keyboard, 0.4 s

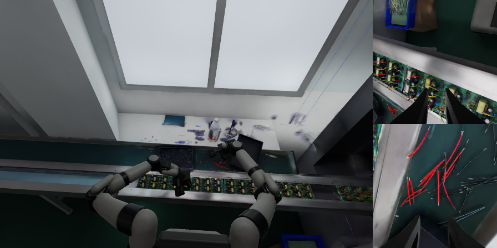R 239 1069 636, 0 100 0, -30 -1 95, 26. L 26 1008 416, 55 78 -28, -83 54 -13, 17. Camera 1161, 0 76 65, 100 -1 0

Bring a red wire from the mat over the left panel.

R> d1 f2 L> d2 r1 w7 i3 e7 j1
